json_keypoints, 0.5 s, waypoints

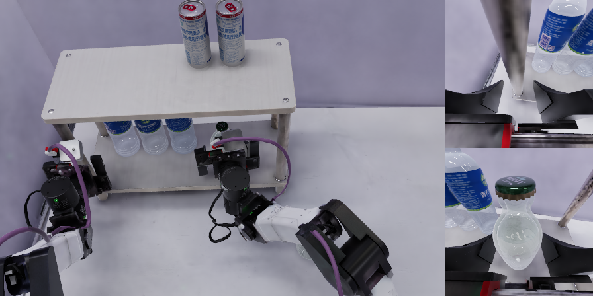R 503 83 127, 97 22 1, 22 -97 -1, 88. L 427 405 141, 96 18 -20, 18 -98 0, 67. Camera -122 -5 994, 58 9 -81, 5 -100 -7
{"right": {"points": [385.7, 56.1, 126.2, 490.6, 135.5, 127.8, 514.7, 30.2, 126.9]}, "left": {"points": [311.1, 384.0, 164.5, 434.7, 362.5, 140.7, 419.0, 448.0, 141.0]}}

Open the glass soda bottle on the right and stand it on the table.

{"right": {"points": [397.0, 58.8, 121.7, 500.3, 140.3, 121.4, 526.5, 35.5, 122.0]}, "left": {"points": [318.6, 387.6, 173.1, 442.9, 366.6, 154.0, 427.5, 451.0, 154.2]}}
